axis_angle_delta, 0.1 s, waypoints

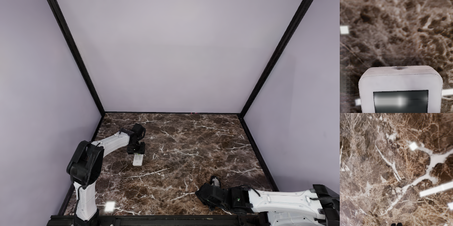R 123 -99 82, 38 45 -81, -52 -62 -59, 0. L 378 233 22, 16 -10 -98, -2 -100 9, 55. Camera -88 60 874, 69 -2 -72, -1 -100 3

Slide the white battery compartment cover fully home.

right position: 0.0 -0.1 0.0; rotation: -0.30 0.35 -0.89 0.4
left position: 0.6 2.3 0.8; rotation: 0.86 -0.48 0.18 5.0; gripper: 4.4
